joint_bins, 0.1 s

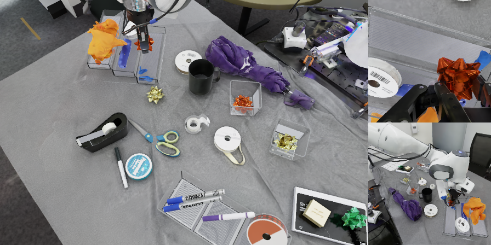R joints -41 54 0 -69 0 125 -12, 577 -508 110, 2 -2 -100, 53 85 0, 38. Camera 902 52 777, -31 -34 -89, -74 67 0

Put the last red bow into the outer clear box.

129 119 129 117 128 131 125 1
